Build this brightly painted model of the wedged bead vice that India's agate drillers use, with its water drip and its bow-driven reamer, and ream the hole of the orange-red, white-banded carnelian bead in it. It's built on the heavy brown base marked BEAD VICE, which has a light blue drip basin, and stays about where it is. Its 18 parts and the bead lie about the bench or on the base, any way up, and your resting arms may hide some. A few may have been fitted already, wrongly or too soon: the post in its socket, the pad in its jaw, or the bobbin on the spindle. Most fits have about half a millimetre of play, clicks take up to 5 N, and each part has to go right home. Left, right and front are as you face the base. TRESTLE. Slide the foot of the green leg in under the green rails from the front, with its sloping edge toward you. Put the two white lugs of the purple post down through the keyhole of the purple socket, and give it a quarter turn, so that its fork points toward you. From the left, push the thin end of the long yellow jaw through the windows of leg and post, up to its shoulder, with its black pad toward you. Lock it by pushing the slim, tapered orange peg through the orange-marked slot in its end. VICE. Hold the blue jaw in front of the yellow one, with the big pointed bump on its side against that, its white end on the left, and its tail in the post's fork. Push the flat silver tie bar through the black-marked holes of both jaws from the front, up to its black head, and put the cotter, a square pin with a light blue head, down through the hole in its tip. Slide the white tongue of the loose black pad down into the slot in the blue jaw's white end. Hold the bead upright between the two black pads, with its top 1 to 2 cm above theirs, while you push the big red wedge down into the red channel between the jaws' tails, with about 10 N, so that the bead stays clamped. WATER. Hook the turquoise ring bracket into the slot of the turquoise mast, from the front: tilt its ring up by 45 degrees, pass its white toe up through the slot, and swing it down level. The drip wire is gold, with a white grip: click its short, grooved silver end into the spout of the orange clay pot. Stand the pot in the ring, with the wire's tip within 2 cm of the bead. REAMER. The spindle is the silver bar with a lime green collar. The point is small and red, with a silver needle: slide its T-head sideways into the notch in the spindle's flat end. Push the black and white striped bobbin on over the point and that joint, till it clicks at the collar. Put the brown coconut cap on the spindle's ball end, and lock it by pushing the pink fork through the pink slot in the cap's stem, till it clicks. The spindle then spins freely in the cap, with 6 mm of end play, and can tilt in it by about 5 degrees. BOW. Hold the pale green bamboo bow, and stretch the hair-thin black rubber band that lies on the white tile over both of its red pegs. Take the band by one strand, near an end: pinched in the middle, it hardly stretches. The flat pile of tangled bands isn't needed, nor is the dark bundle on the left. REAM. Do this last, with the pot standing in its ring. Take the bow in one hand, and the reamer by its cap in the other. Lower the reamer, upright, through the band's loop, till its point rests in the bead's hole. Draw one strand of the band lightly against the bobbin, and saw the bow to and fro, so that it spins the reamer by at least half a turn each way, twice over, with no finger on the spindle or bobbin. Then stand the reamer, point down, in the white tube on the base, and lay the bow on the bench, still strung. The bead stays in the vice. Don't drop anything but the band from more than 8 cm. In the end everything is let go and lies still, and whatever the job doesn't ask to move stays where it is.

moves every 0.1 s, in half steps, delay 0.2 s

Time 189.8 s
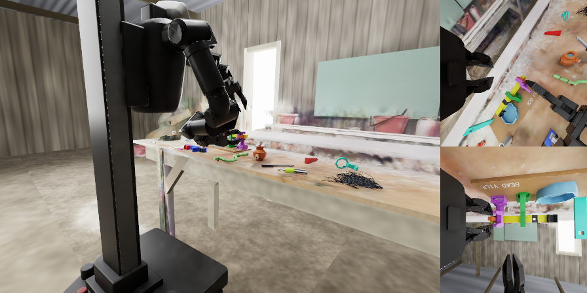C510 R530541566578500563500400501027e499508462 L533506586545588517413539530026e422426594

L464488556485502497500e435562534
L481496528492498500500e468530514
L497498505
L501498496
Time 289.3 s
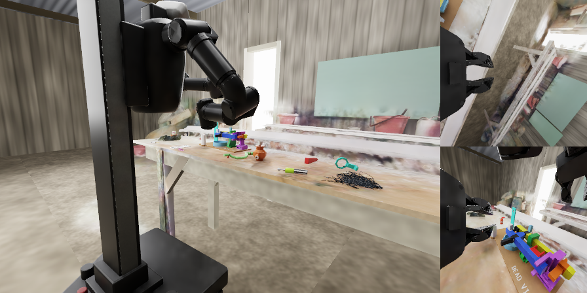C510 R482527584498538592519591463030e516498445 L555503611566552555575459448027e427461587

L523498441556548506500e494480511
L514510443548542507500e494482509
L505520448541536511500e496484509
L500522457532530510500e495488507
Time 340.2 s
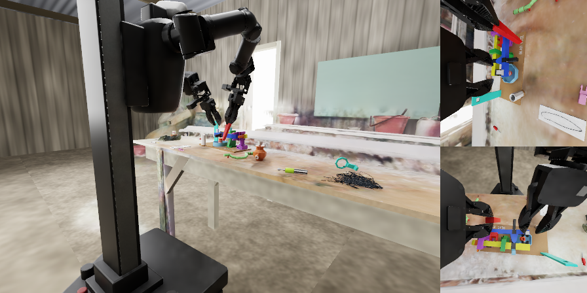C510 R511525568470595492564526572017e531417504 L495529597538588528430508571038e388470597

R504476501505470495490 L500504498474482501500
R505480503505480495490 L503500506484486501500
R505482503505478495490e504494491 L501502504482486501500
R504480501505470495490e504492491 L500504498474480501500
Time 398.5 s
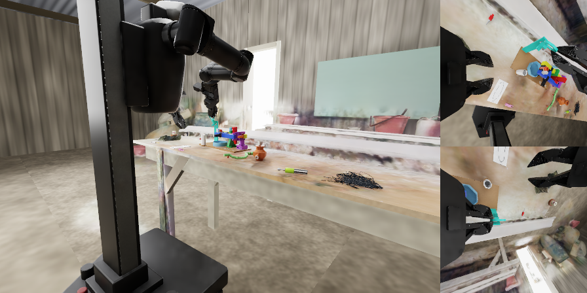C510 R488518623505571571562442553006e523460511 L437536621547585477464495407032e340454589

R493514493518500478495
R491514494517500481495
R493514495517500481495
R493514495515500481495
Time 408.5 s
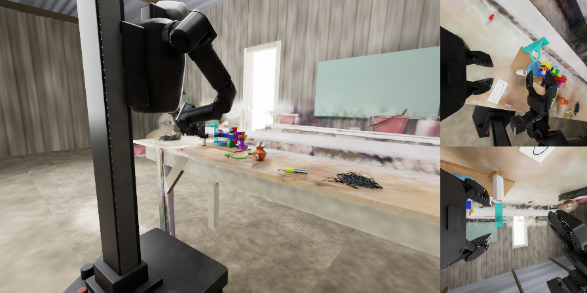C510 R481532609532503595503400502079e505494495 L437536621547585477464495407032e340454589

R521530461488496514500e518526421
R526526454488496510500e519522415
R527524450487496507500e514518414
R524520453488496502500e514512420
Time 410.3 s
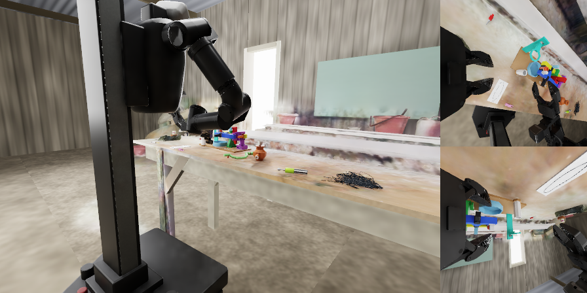C510 R490542590521525594512404523079e512501459 L437536621547585477464495407032e340454589

R515512438480490490500e500490423
R519514427475488484500e503482416
R531516415469488477500e502474414
R537518406466488470500e505468416
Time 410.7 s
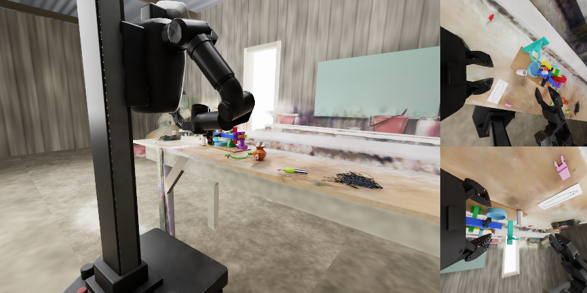C510 R491544579515537592504407537079e513500445 L437536621547585477464495407032e340454589

R548518397463490464500e505462420
R555516392462492460500e506458426
R563508393463494456500e508454433
R566504396463496454500e510454443
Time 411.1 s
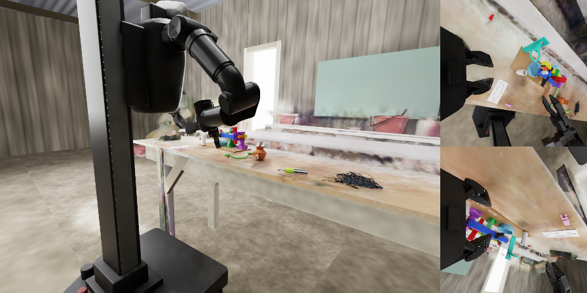C510 R499548559518556581479422559079e514493429 L437536621547585477464495407032e340454589

R567494404465496456500e509456451
R564486417470498461500e509458460
R557482432475500466500e509464470
R539484450483500475500e507474480
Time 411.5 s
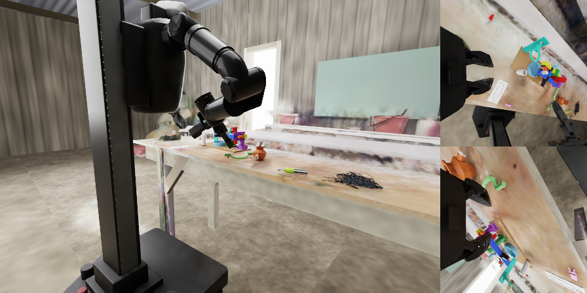C510 R513548538536567565455451575079e516484418 L437536621547585477464495407032e340454589

R525488471491500485500e504484487
R510496488497500494500e501494496
hold
hold
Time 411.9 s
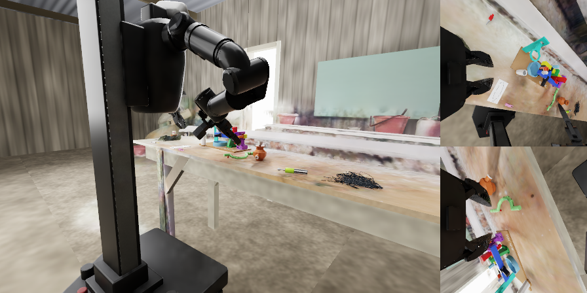C510 R520545529547567558449467579079e517479414 L437536621547585477464495407032e340454589

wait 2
R507514480489506498500e482512493
R526538432470516489500e445526478
R535540416465520488500e434526472
R521522449483514495500e462512483
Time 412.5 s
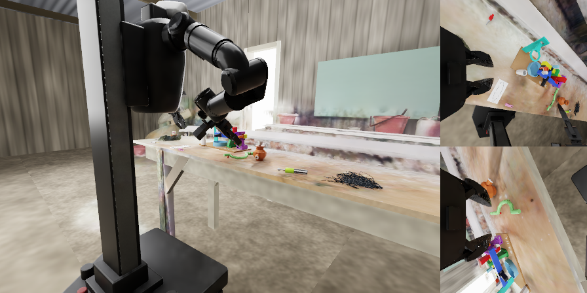C510 R522547526550569552450474583079e515480413 L437536621547585477464495407032e340454589

R508502488498506498500
hold
hold
hold
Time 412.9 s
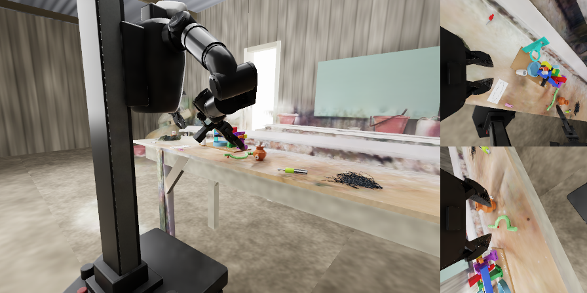C510 R525551517557572540456485589079e508483410 L437536621547585477464495407032e340454589

hold
R542504486493508493500e503502506
R615504460479522484500e509510515
R634496455476528482500e512510518
R578490479490516490500e506506511
R520496498
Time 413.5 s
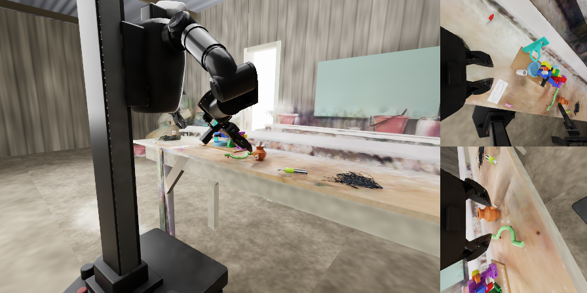C510 R538553511564572527464497593079e508484411 L437536621547585477464495407032e340454589

hold
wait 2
R502504502
R507508503
R511510504
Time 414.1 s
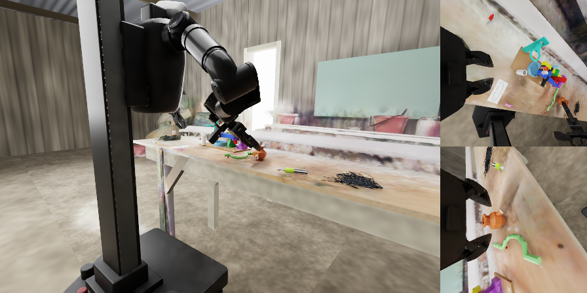C510 R544552510567571522468501595079e509485413 L437536621547585477464495407032e340454589

R509508504
R507506503
R507506503
R507506503
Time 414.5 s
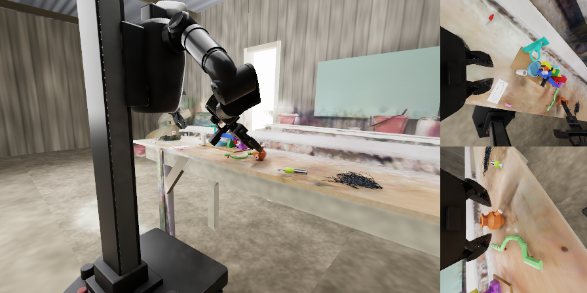C510 R546554510567571522468501595079e509486413 L437536621547585477464495407032e340454589

R507506503502502500500
R505506503
R505504503
R505504503
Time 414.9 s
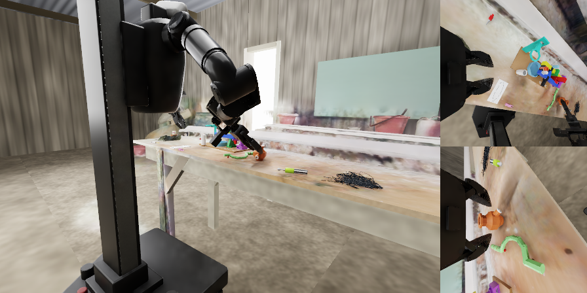C510 R547555511568570522469500595079e508486414 L437536621547585477464495407032e340454589

R507504503
R507506503
R507506505
R505506505
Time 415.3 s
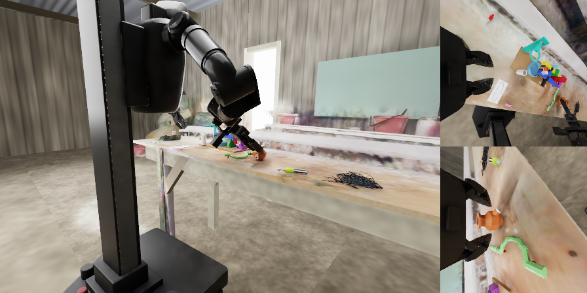C510 R548556511568570522469500595079e508487414 L437536621547585477464495407032e340454589

R505506503
R502504502
hold
hold
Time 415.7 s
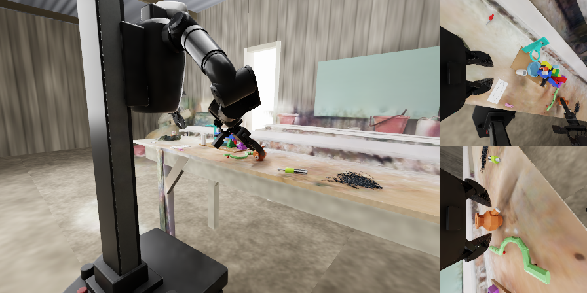C510 R550557511568570522469500595079e508487415 L437536621547585477464495407032e340454589

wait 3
R498500500500500500464
R500500500500500500464
R500498500500500500471
R500498500500500500487
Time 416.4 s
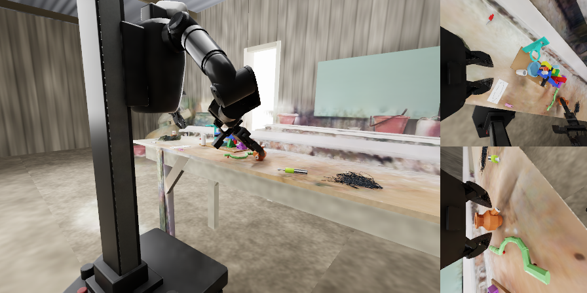C510 R549557512568570522469500595066e508487415 L437536621547585477464495407032e340454589

R500498500500500500487
R502498500500500500487
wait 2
R500488500
R500476500
R500470500
R500482500
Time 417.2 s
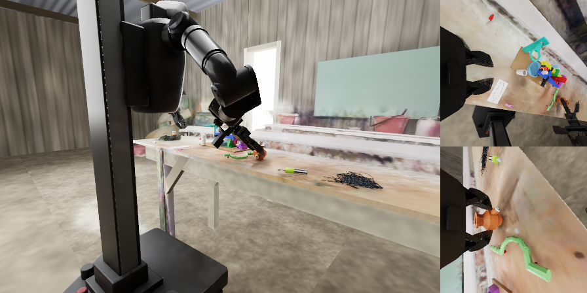C510 R549556512567571522469500595058e509487414 L437536621547585477464495407032e340454589

R500482500
R500478500
R502470502
R502482500
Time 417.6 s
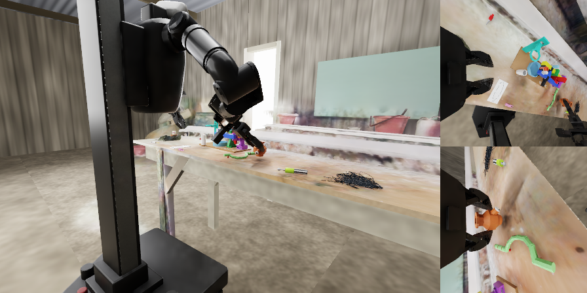C510 R549551512567571522469500595058e511485414 L437536621547585477464495407032e340454589

R500494500
hold
hold
hold
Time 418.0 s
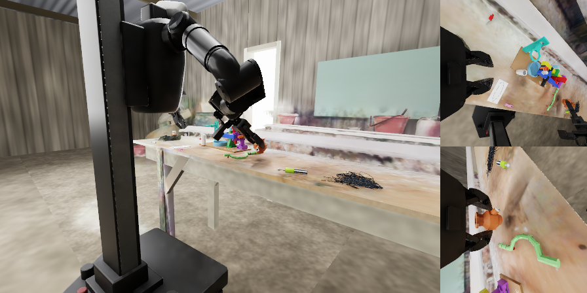C510 R550548512568570522469500595058e512484414 L437536621547585477464495407032e340453589

L494502501502502502500e498498500
L483510505505502505500e498492500
L463520509508504513500e496486501
L442530517512506518500e494480499
L424534518513506524500e489476498
L408536521515504526500e487474494
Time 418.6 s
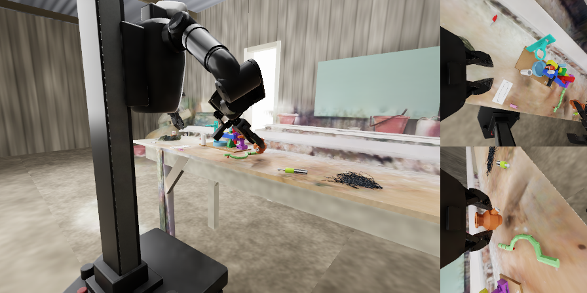C510 R549548512568570522469500595058e512484414 L432539622541589481463497407032e340452589

L399536523515504528500e482472491
L388536523513504528500e480474490
L387532517513504526500e479478486
L390528512511502524500e476480482
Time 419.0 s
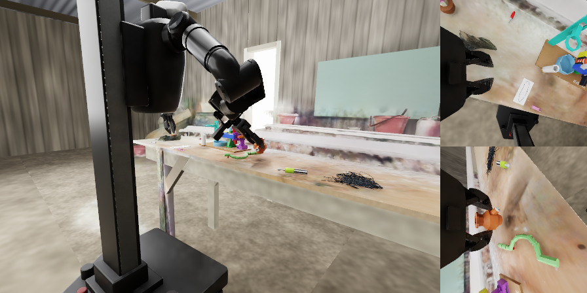C510 R549548512568570522469500595058e512484414 L414546628523597490459501409032e337447588

L399526507508500523500e478486482
L409522503508500519500e481488483
L426518496505500515500e481492483
L444516494502500512500e485496486
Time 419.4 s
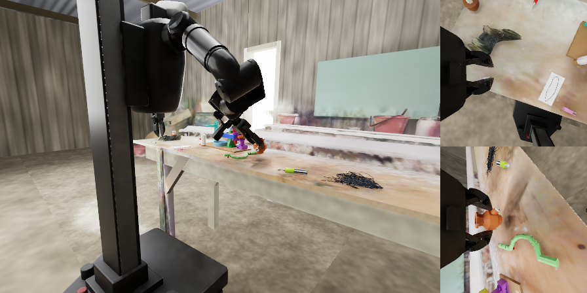C510 R549548512568570522469500595058e512484414 L393552631507600498457501410032e333444585

L466510494501500506500e490500492
L483504497e493500493
L496500499
hold
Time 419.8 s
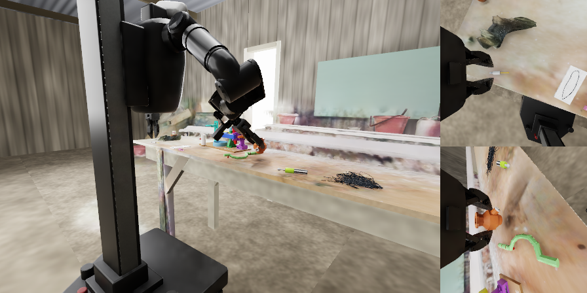C510 R549548512568570522469500595058e512484414 L383554630500600500458500409032e330442583

hold
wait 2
L502510500
L506522497500498500500
L505518495
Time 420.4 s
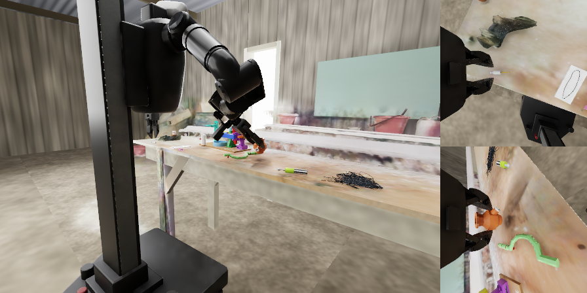C510 R549548512568570522469500595058e512484414 L383554630500600500457500410031e330442582

L501516496
L500518498
L499520496
L499512496
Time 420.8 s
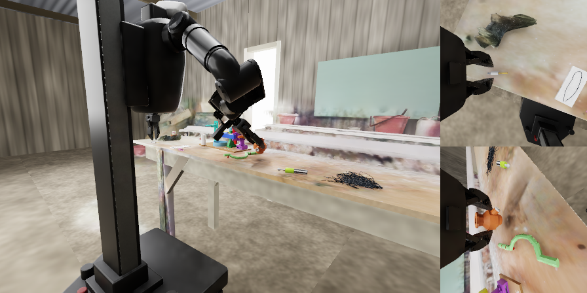C510 R549548512568570522469500595058e512484414 L384557630501600501458501409031e332444584

L502510498
L502512498
L500514498
L500514498
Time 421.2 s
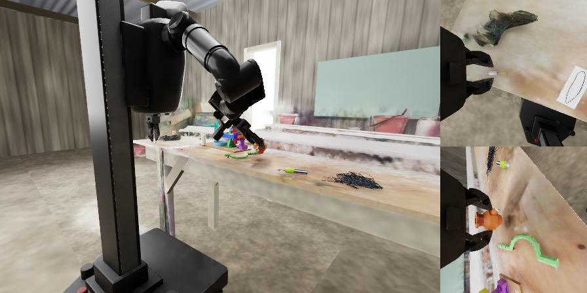C510 R549548512568570522469500595058e512484414 L384560630500600501458501409031e332445584

L500512498
L499508496
L499504496
L502502498
